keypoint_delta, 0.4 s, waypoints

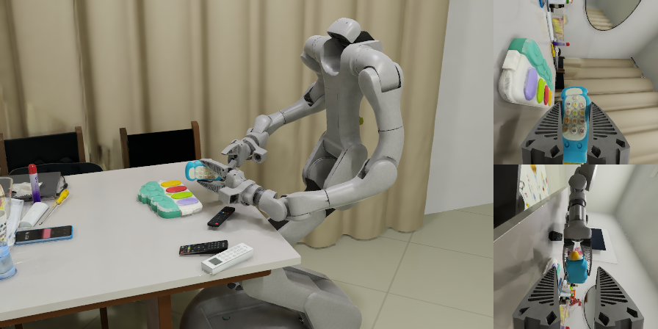R -84 706 1913, -38 2 -92, 12 -99 -8, 94. L -153 699 1845, -79 -15 60, 13 -99 -7, 69. Camera 827, 0 34 94, 100 0 0

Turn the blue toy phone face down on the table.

R481501462499503501500494500 L500500500499506500501494499
